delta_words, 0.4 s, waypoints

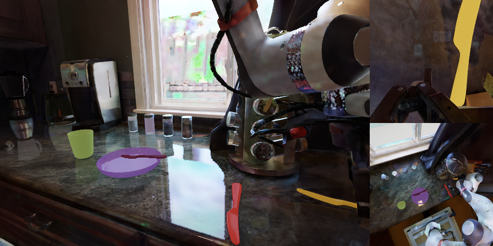R 317 231 312, 19 98 -7, 59 -6 81, 60. Camera 252, -1 23 97, 100 3 0

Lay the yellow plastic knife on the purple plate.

R right 9 down 9 away 1 tipright 1
